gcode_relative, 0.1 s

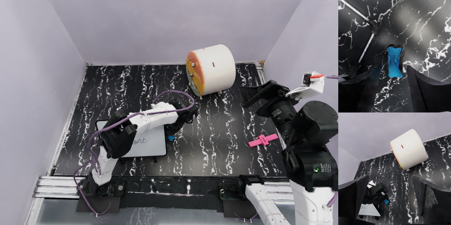R 236 -250 419, 98 16 -10, 10 -88 -46, 87. L 261 27 48, 29 36 -89, 66 -74 -8, 54. Camera -101 -6 865, 50 3 -87, 3 -100 -2

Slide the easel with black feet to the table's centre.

T2 G91 G1 X-0.4 Y-0.8 Z0.1 A-0.1 B-0.2 C0.0 S54.0
